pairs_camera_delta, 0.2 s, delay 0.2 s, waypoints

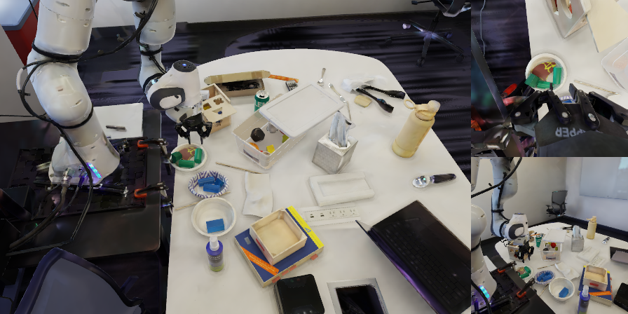R -154 -63 1305, 0 63 78, 100 0 -1, 44. Camera 1087, 0 -63 -78

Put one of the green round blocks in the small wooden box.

position x=+0 y=+29 z=+39 rotation rx=+0.0 ry=-0.2 rz=+0.0 grip=-2
